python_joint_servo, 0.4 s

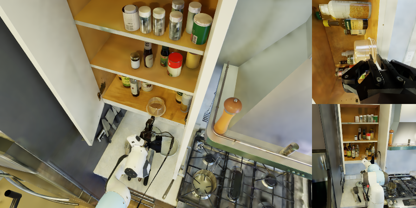R joints -12 4 7 -122 -14 211 -79, 740 -3 570, 99 5 -12, -12 0 -99, 19. Camera 198 -227 1609, 52 19 -83, 35 -94 0
arm.servo_j([-0.204, 0.061, 0.128, -2.129, -0.244, 3.675, -1.377])
arm.gripper.move(0.019)

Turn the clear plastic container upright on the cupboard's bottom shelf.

arm.servo_j([-0.199, 0.103, 0.136, -2.076, -0.233, 3.667, -1.392])
